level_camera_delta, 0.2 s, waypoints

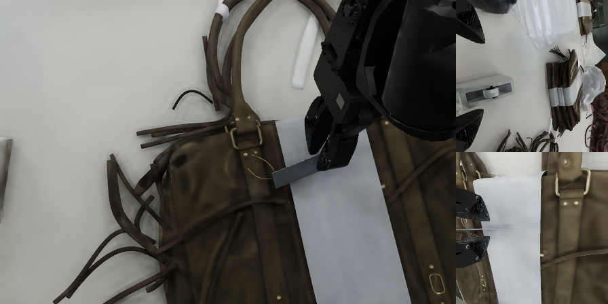R 56 799 83, -22 84 -50, 34 -42 -84, 22. L -540 651 -57, 27 58 77, 94 1 -34, 92. Camera 906, -8 99 11, 100 8 0

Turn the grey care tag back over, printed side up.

R498507495500499500499
